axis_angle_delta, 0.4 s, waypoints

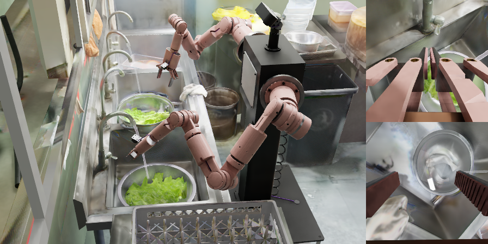R 386 -441 67, 30 -1 -96, 63 -75 20, 81. L 569 220 96, 56 -34 -76, -52 -85 0, 4. Camera 488 1563 1178, -8 -82 -56, -99 10 0

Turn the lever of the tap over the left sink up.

right rotation: 0.59 0.47 0.65 0.1
left position: 1.1 -1.6 -0.9; rotation: -0.41 -0.68 -0.61 3.6; gripper: 0.0
